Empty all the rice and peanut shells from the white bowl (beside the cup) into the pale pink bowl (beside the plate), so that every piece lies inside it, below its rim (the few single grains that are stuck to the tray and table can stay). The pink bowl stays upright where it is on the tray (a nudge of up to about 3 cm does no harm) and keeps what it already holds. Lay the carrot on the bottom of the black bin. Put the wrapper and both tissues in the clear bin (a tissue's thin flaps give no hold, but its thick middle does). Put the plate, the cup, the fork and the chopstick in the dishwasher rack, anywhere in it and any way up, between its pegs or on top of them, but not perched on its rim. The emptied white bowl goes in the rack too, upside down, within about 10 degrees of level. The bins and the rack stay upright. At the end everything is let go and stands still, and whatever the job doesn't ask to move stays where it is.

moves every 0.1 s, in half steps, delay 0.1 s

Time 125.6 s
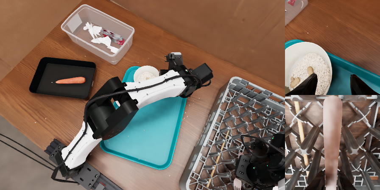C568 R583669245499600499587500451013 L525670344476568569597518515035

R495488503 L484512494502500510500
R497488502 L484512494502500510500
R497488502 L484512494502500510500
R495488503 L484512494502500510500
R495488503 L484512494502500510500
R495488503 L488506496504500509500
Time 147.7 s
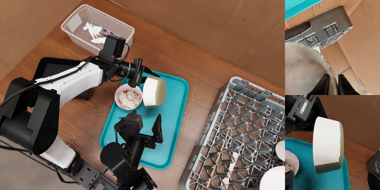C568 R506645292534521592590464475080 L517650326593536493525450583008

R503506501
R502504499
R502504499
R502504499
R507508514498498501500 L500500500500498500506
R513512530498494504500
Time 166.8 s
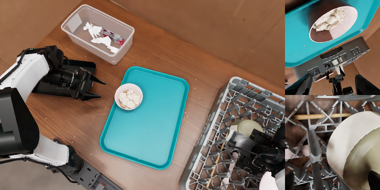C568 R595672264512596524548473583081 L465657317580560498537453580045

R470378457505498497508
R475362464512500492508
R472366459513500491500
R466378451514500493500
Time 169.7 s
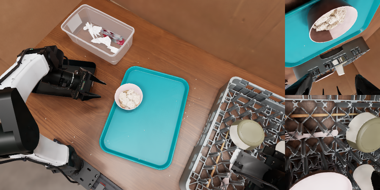C568 R583644248512596526547472584088 L465657317580560498537453580045

hold
hold
hold
hold
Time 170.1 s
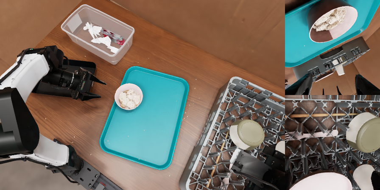C568 R583644248512596526547472584088 L465657317580560498537453580045

done
